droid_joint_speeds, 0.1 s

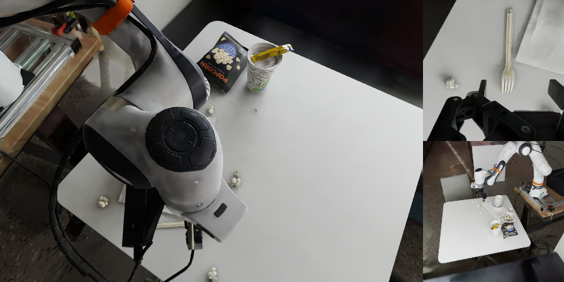R joints -7 36 -2 -105 2 140 -37, 637 -104 77, -1 0 -100, -45 89 0, 85. Camera 712 -207 653, -17 42 -89, 92 38 1

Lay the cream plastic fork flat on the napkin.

[-0.02, 0.04, 0.00, -0.02, 0.00, 0.06, -0.02, 0.50]
